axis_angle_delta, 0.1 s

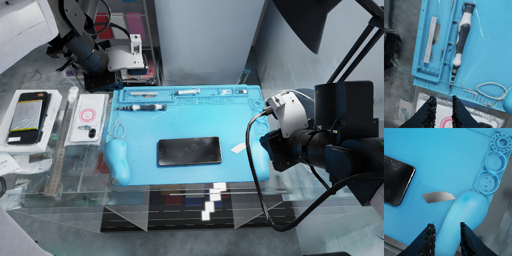R 268 -181 114, 51 24 -82, 42 -91 0, 24. L 417 159 128, 23 -18 -96, -96 -20 -20, 17. Camera 54 -2 561, 48 -3 -87, -3 -100 2

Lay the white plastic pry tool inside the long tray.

right position: 0.0 0.0 0.0; rotation: 0.10 -0.98 0.18 0.1; gripper: 2.3
left position: 0.0 0.1 -0.2; rotation: 0.43 0.90 0.03 0.5; gripper: 1.7
